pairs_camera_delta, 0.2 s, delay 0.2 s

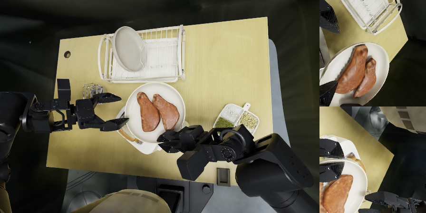R 2 119 566, -68 15 72, -33 -93 -13, 6. L -117 7 603, 87 -12 48, 40 72 -56, 92. Camera 852, -23 -12 -97

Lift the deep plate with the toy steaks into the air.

R: position x=-19 y=+66 z=-4 rotation rx=-3.2 ry=-1.5 rz=-18.0 grip=-6 | L: grip=-1
